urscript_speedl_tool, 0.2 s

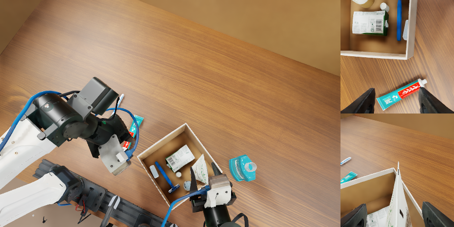R 87 597 27, -18 33 93, 98 0 19, 54. L -122 610 94, 42 89 -15, -75 25 -61, 44. Camera 778, 0 96 29, 100 0 0

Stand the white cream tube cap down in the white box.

speedl(in_tool([0.070, -0.008, -0.084, -0.01, 0.06, 0.00]), a=5) # right
rq_move(109) # right
speedl(in_tool([0.000, 0.000, 0.000, 0.00, 0.00, 0.00]), a=5) # left
rq_move(138) # left
